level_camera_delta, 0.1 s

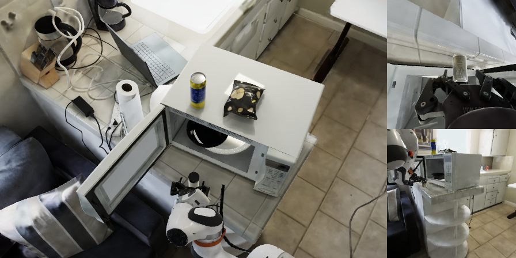R -1 1270 558, 13 58 81, -99 0 16, 85. Camera 1322, 0 84 54, 100 0 0

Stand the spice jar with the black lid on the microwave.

R502496506500500500459
